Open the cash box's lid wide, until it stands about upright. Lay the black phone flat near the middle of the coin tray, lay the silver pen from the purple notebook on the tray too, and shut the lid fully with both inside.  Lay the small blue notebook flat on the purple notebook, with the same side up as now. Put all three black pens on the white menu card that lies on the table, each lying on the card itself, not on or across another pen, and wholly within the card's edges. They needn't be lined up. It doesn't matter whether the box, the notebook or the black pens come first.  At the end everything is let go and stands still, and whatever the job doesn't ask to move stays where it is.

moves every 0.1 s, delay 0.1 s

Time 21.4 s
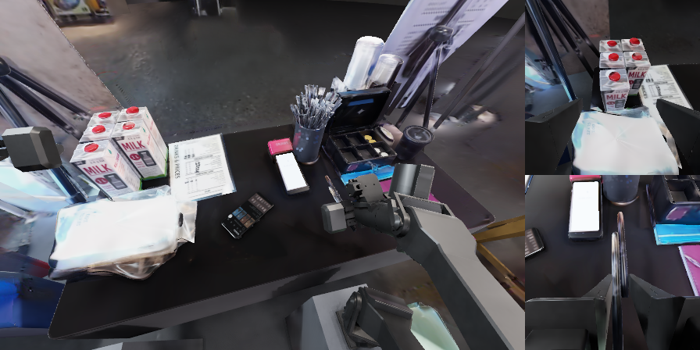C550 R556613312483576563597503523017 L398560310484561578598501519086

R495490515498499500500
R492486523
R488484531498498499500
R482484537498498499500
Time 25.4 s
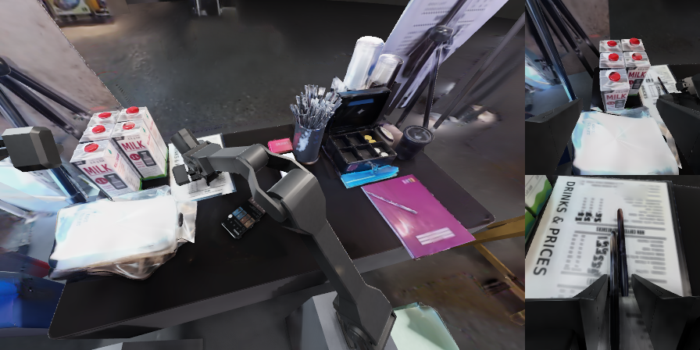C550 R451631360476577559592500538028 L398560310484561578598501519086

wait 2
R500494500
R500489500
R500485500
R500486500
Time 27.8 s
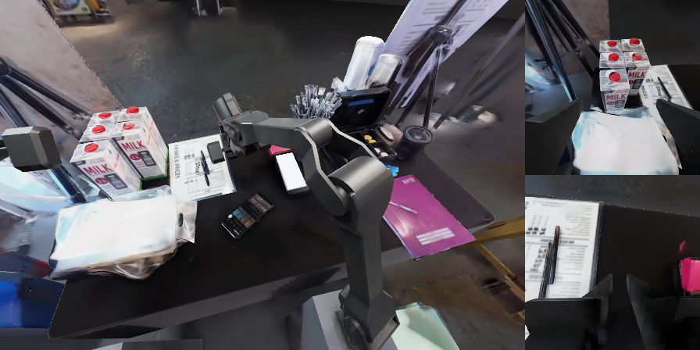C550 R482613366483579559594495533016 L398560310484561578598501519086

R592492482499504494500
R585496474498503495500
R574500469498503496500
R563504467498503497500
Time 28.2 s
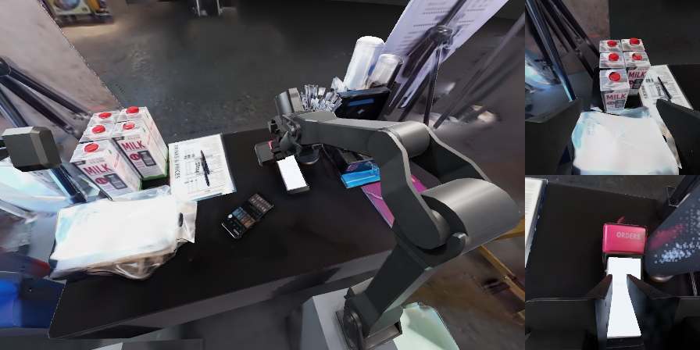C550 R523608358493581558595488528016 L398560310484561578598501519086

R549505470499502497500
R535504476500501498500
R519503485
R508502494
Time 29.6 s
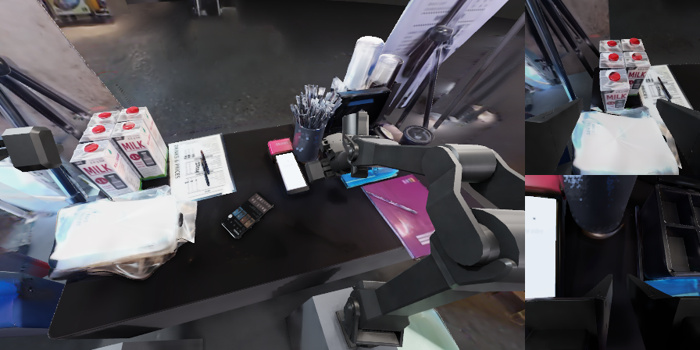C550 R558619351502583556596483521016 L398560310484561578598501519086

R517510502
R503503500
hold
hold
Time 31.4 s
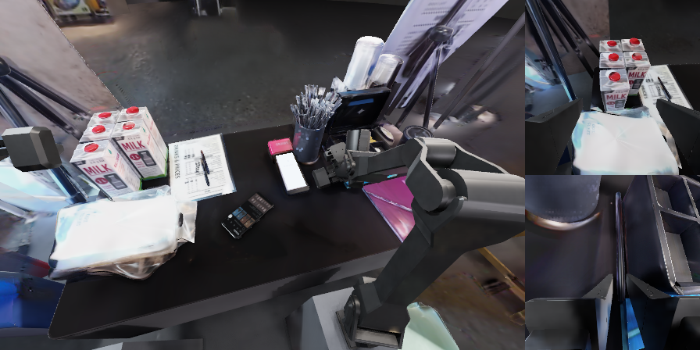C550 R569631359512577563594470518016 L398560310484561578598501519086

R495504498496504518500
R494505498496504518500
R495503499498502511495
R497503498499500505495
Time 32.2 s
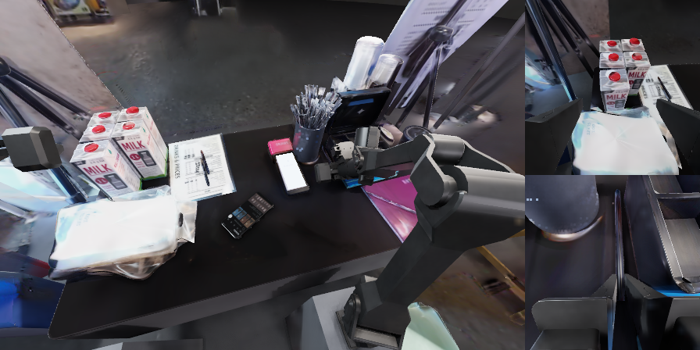C550 R567631358496580560599496513007 L398560310484561578598501519086

R500502499499500500495
R500501499500500500495
R500496496500499501505
R499492493499498502500
R500488492499498502500
R500487495500498502500
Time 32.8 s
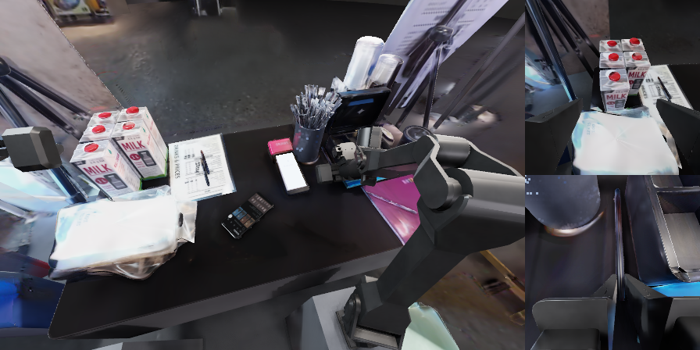C550 R567631356495581558599497513007 L398560310484561578598501519086

R501490493
R501493490
R501494489
R501494491
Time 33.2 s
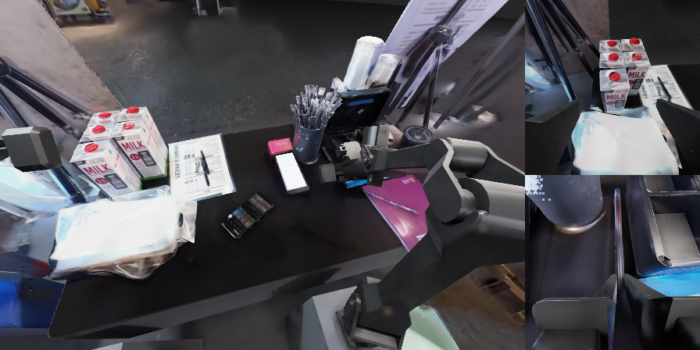C550 R568628353492581558599499515007 L398560310484561578598501519086

R501495492
R501496492
R501496493
R501495494
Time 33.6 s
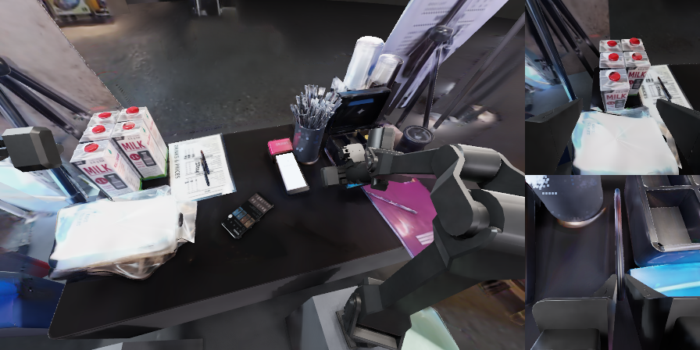C550 R568626349492581558599499515007 L398560310484561578598501519086

R500496495
R500493493
R501490491
R502489490
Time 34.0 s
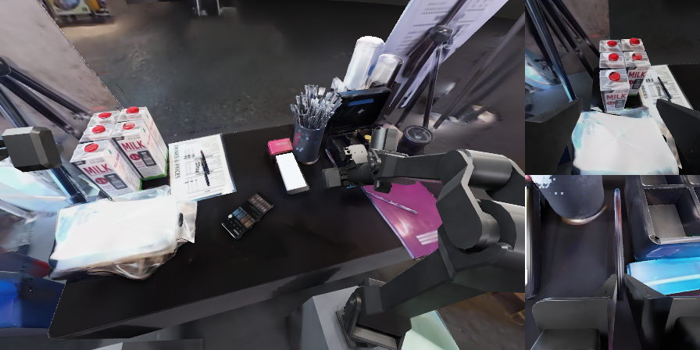C550 R568625347492581558599499515007 L398560310484561578598501519086

R501490491
R501494496
R500497499
R499498500
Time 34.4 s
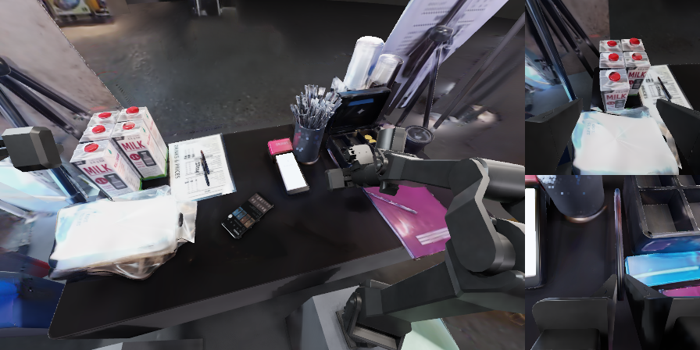C550 R569622343492581558599499515007 L398560310484561578598501519086

hold
R500498501
R500498501
hold
R500498501
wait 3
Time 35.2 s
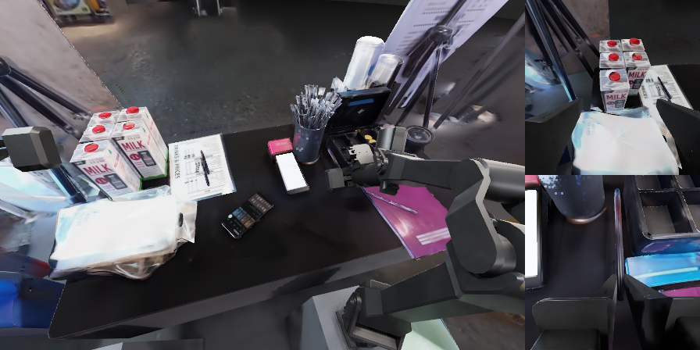C550 R569621343492581558599499515007 L398560310484561578598501519086

hold
R498498497
R494494488
R488488476500498501500
R484485466500497502500
R482486459500497502500
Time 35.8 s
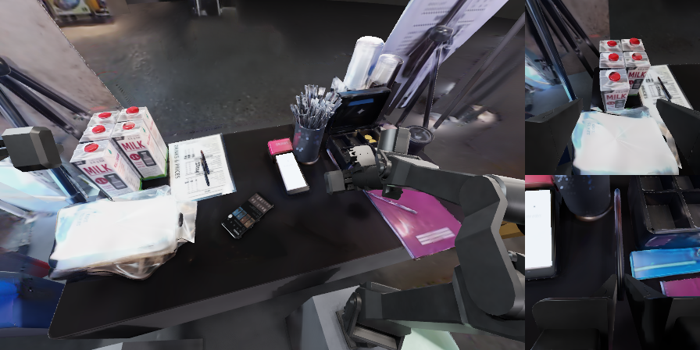C550 R566618337491581559599499516007 L398560310484561578598501519086

R481489456500497501500
R481493457500497501500
R484497462499497501500
R488499470
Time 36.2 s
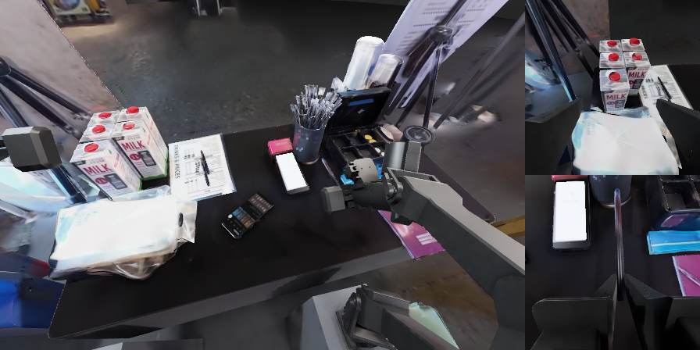C550 R559613322487580558598501520007 L398560310484561578598501519086

R492500482
R497500493
hold
hold
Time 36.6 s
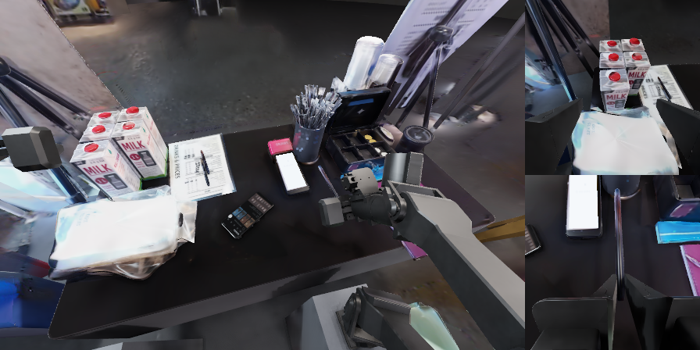C550 R555613314486581557597502522007 L398560310484561578598501519086

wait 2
R499499502500499501500
R495496509
R490494517499498500500
R484491526498498500500
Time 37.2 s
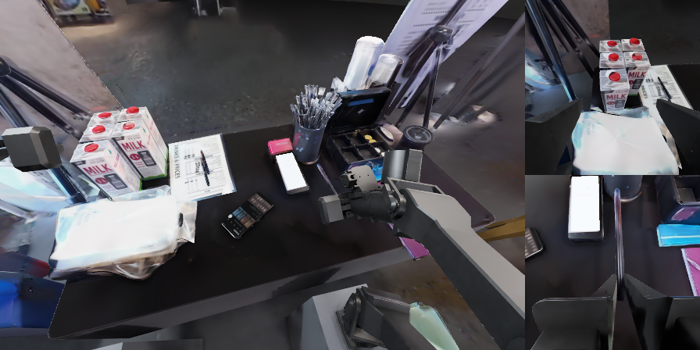C550 R554612316484580557597503524007 L398560310484561578598501519086

R476491533497498500500
R466492539497497499500
R455494544498497499500
R444497546499497499500
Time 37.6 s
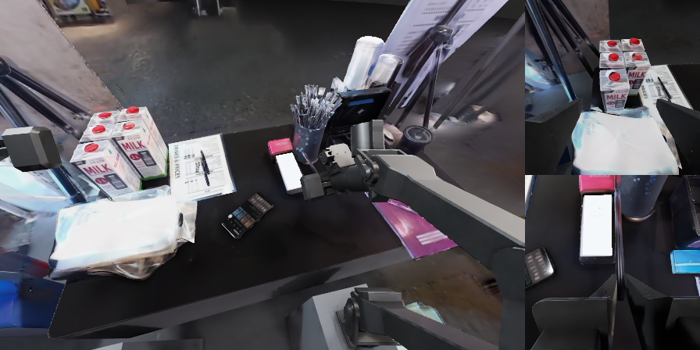C550 R543609330483583553596502527007 L398560310484561578598501519086

R433501544499497500500
R423507538500497500500
R415511530501497500500
R410516521501496500500
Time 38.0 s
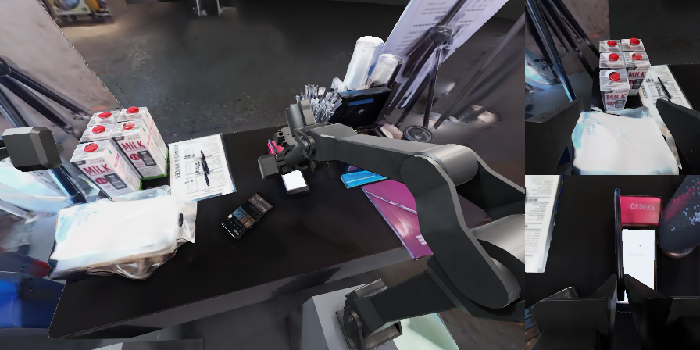C550 R515611347481583552595501532007 L398560310484561578598501519086

R411519512501497500500
R416521502502497501500
R425521495502498501500
R437519491502498501500
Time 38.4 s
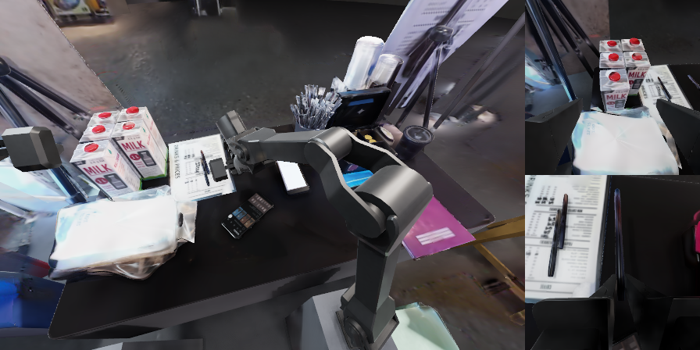C550 R484618351480583553593500536007 L398560310484561578598501519086

R453514491
R473509494501499501500
R490503498
R499502500
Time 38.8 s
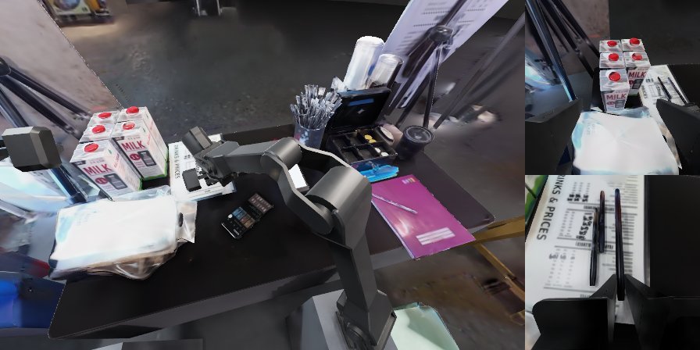C550 R464624348477581554592500538007 L398560310484561578598501519086

hold
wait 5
R500506500
R500512500
R500515499
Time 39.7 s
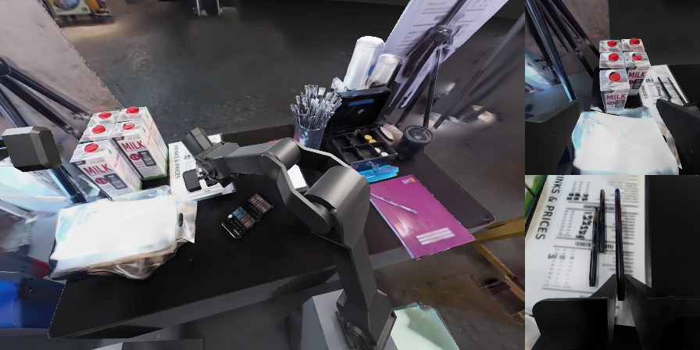C550 R464626348477581554592500538007 L398560310484561578598501519086

R500510500
R500506500
R500507500
R500505500500500500514
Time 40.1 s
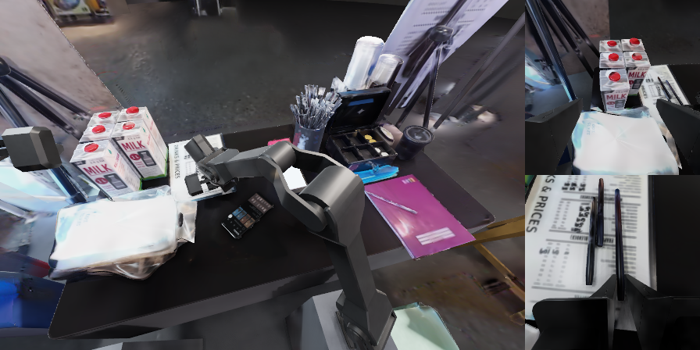C550 R464629348477581554592500538007 L398560310484561578598501519086

R499502500500500500513
R500500500500500500508
hold
hold
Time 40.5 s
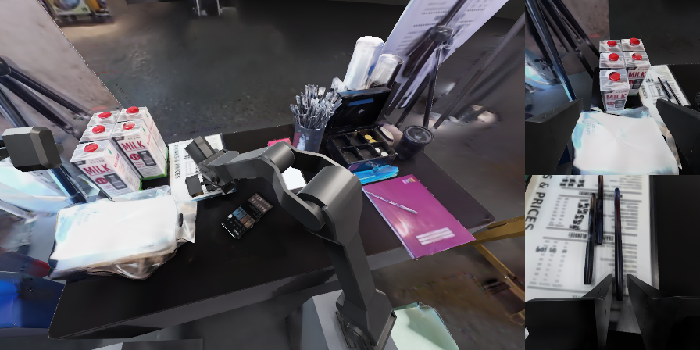C550 R465631348477581554592500538018 L398560310484561578598501519086

hold
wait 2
R500493500500500500510
R500487500500500500510
R499484501
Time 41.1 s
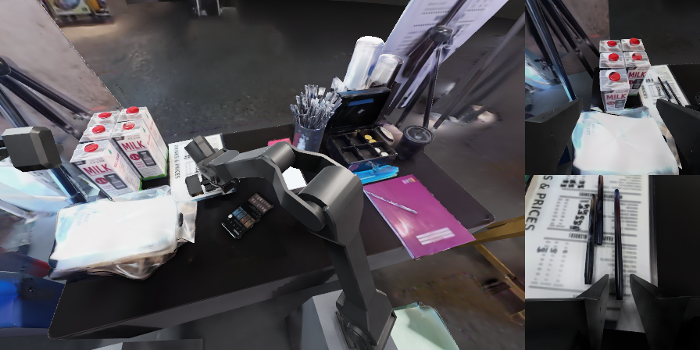C550 R465629348478581554592500538027 L398560310484561578598501519086

R500488500
R500488500500500500540
R500488500500500500540
R499484501500500500540
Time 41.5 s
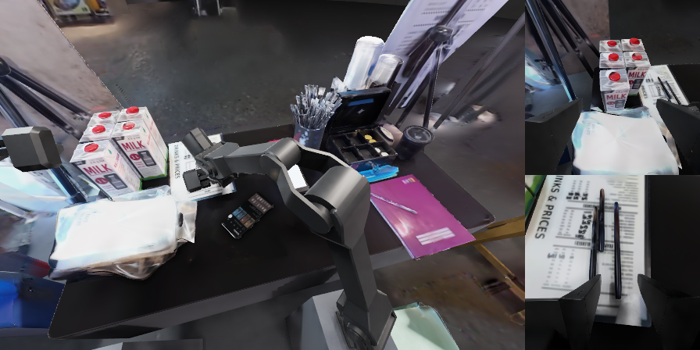C550 R464624348478581554592500538053 L398560310484561578598501519086

R500489500500500500521
R500495500500500500507
hold
hold
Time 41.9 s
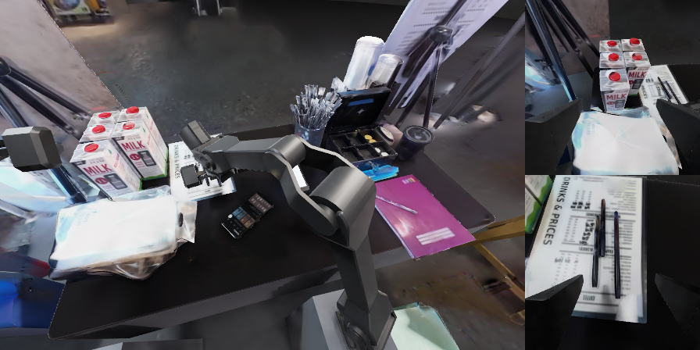C550 R464620348477581554592500538085 L398560310484561578598501519086

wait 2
R501501499499501500500
R503503496497503500500
R504504493496506501500
R507505489494510502500
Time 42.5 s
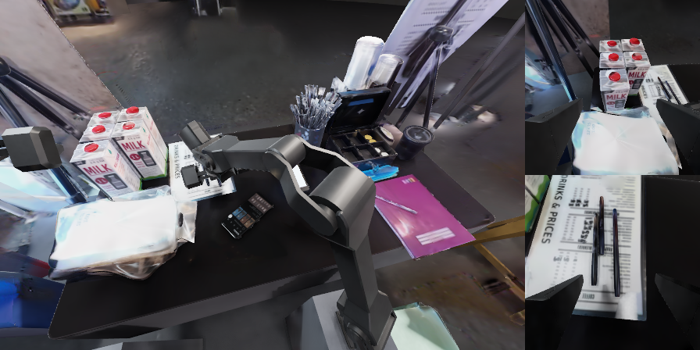C550 R465621347479582553593501536085 L398560310484561578598501519086

R509506486492513502500
R512506483491516502500
R513506481491518503500
R515506479491520502500
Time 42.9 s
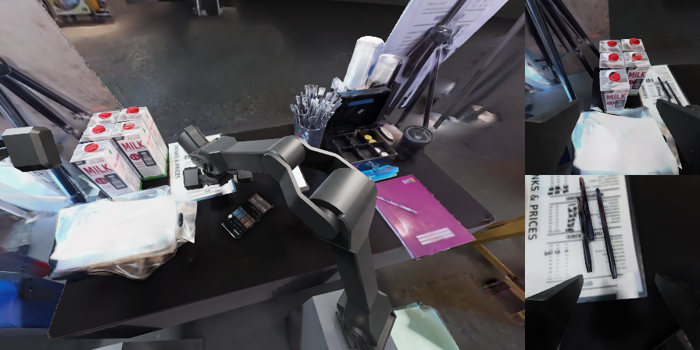C550 R469623341487587548598506517085 L398560310484561578598501519086

R517506477491521501500
R519504477492523501500
R520503476492524501500
R520502476493524500500
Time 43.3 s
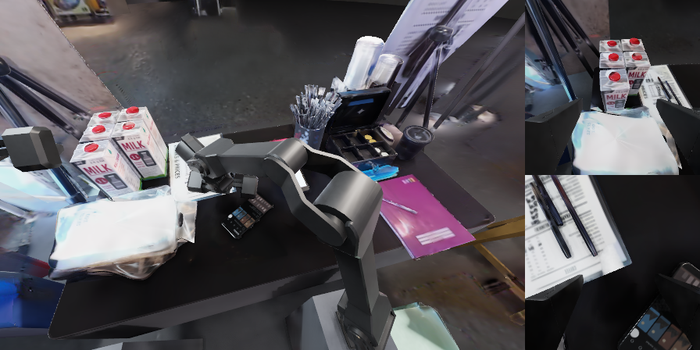C550 R476625332499592540599507485085 L398560310484561578598501519086

R520501477495524499500
R520500478496523498500
R520498480497522497500
R519497481498520497500
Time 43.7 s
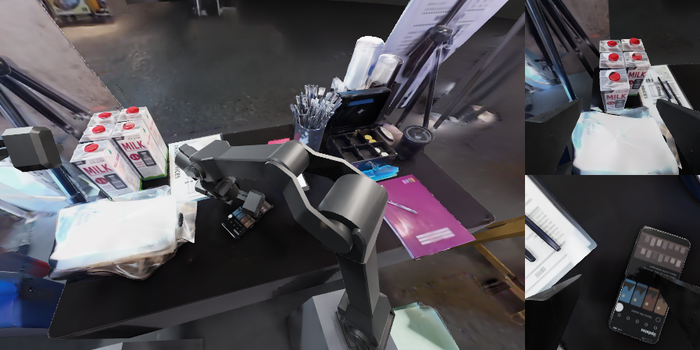C550 R484625322514594531589502454085 L398560310484561578598501519086

R517497484500518498500
R515497486500515498500
R511497488500512498500
R509497492501509498500
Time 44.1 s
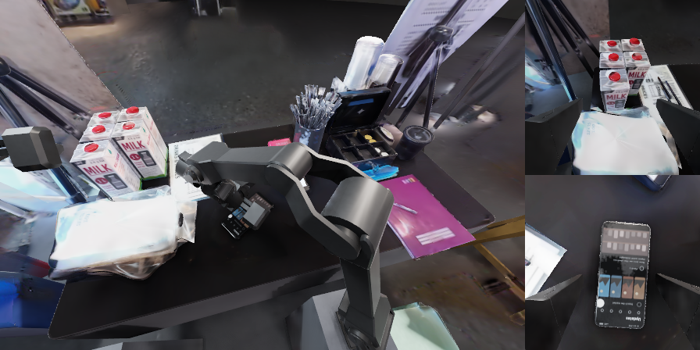C550 R489624317524593527577499436085 L398560310484561578598501519086

R505497496501506499500
R502499498
hold
hold
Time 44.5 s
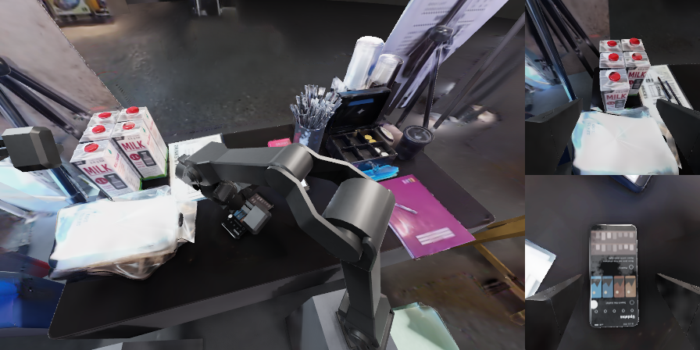C550 R492623314528592526571498429085 L398560310484561578598501519086

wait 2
R500506501
R498511503
R498515503
R498512502
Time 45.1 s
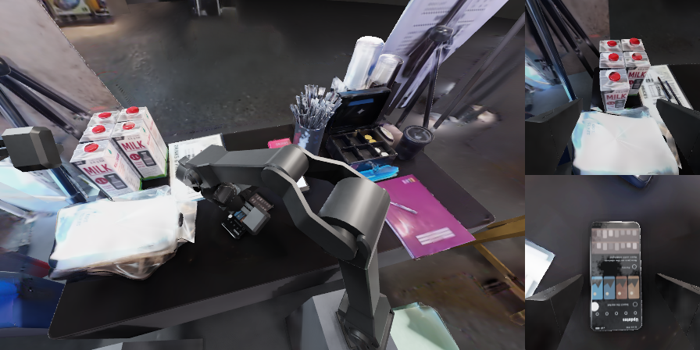C550 R491625315528592526571499429085 L398560310484561578598501519086

R499511501
R500511500
R500508500
R500507500
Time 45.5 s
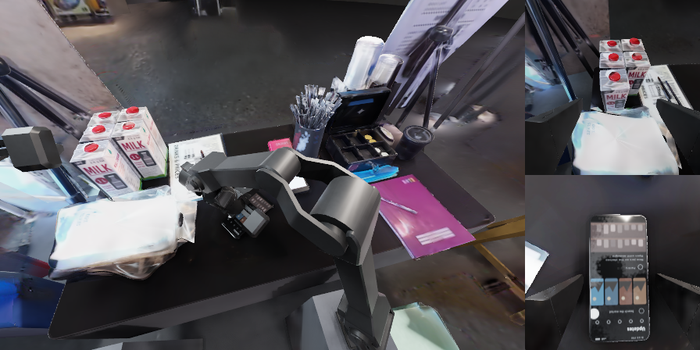C550 R491630315528593526570499429085 L398560310484561578598501519086

R499507500
R501506500500500500471
R500502500500499500471
R500500500500499500483
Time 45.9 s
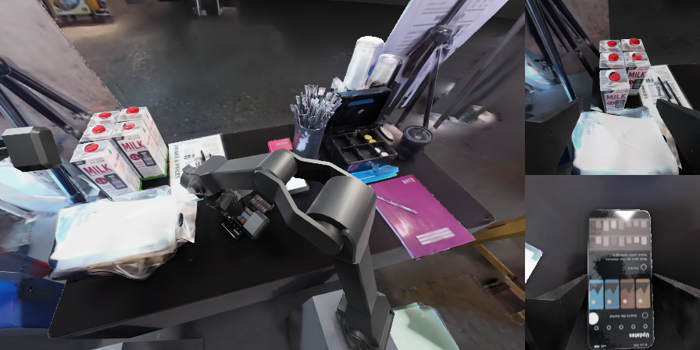C550 R491632315528593526571499429072 L398560310484561578598501519086

R501500499500500500486
R500500499500500500486
R500500500500500500486
R500494500
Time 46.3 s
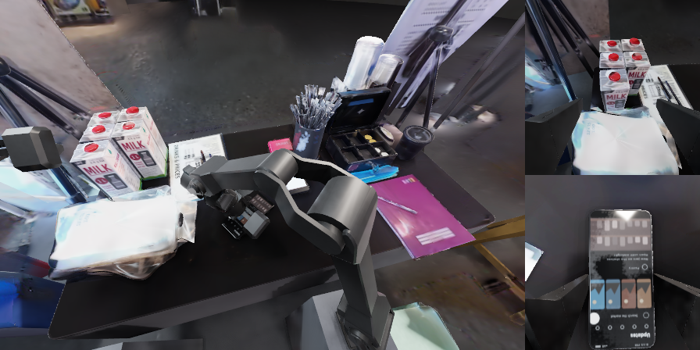C550 R491632315528593526571499430070 L398560310484561578598501519086

R500488500
R500485500
R499484501
R500484501
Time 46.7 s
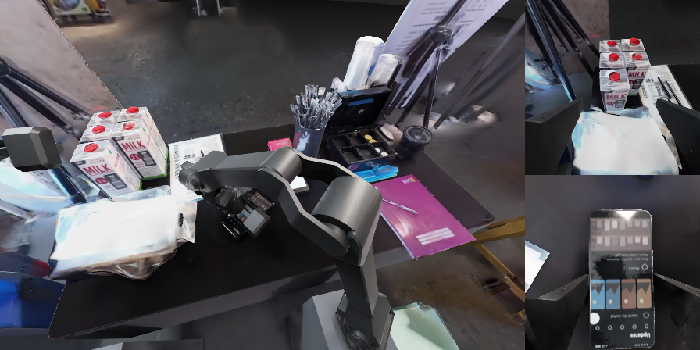C550 R491628315528593526571498430070 L398560310484561578598501519086

R500484500
R500490500
R499496500
hold
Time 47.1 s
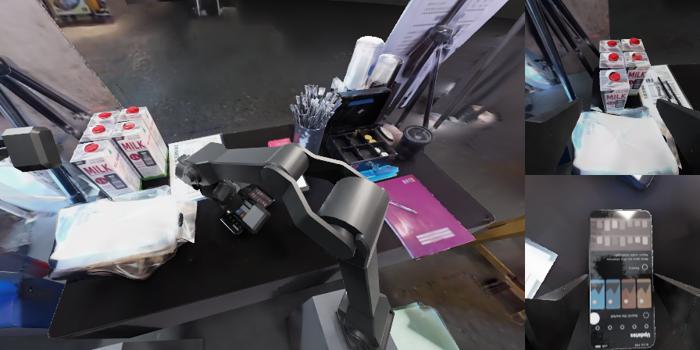C550 R491624315528593526571498430070 L398560310484561578598501519086

hold
R502499503
R510496510500503501490
R521494518499505501490
R532491525500507501490
R543489531500509501490
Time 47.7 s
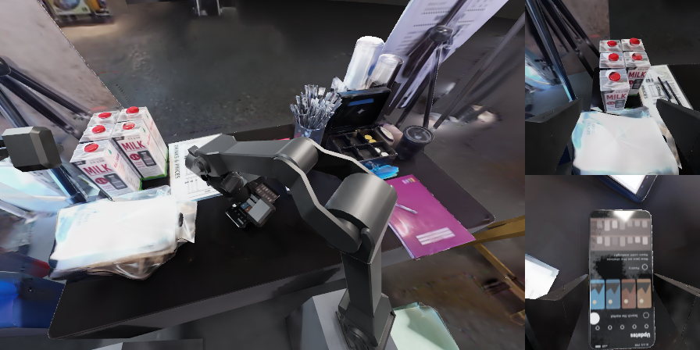C550 R497622320528593524567499426070 L398560310484561578598501519086

R554487533500511502490
R563485533500513502490
R569484529500513502490
R575483524500514502490
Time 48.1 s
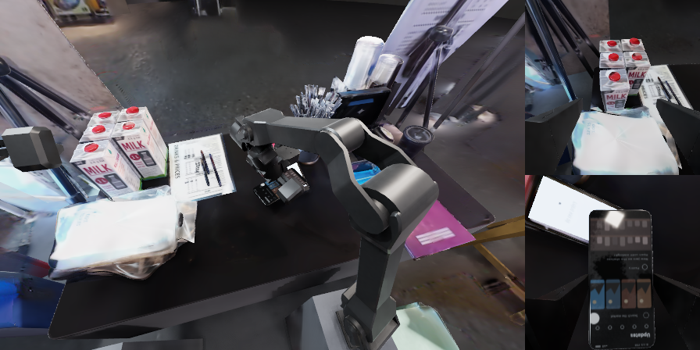C550 R515618332529594520557500418070 L398560310484561578598501519086

R578483517501514501490
R579483510502514501490
R577485502501513501490
R573485496501512501490
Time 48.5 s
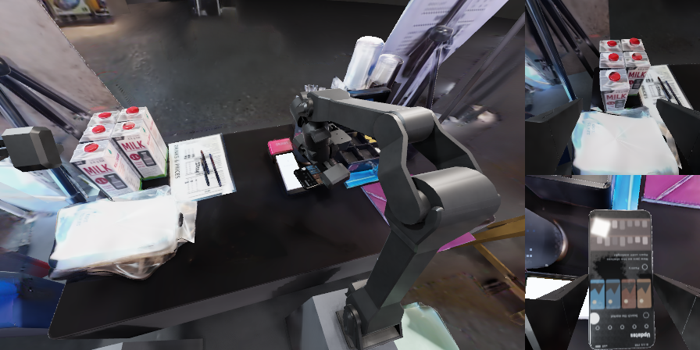C550 R550610339530594514537502407070 L398560310484561578598501519086

R566487491501511500490
R557488489502510500490
R545490488502508500490
R533492490501506499490
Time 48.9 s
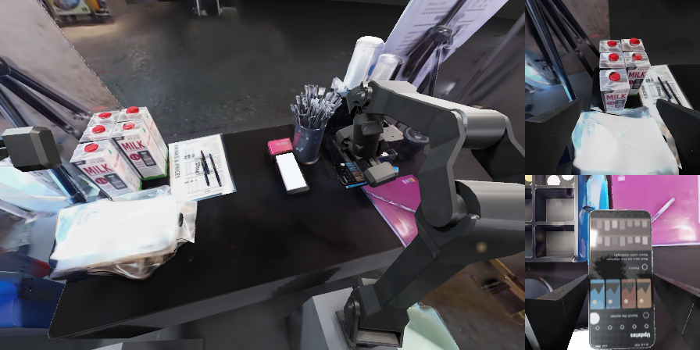C550 R573606336531594511523504403070 L398560310484561578598501519086

R519495494
R507498497
hold
hold
